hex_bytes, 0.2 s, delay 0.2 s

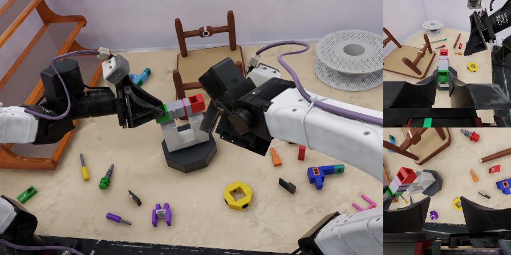R 0 559 490, -2 73 69, 88 34 -34, 83. L -157 522 561, 95 18 24, 24 2 -97, 28. Camera 701, -12 73 68, 99 16 0

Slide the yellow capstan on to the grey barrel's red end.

70283C7EE7838B0751121800800800800800800D87
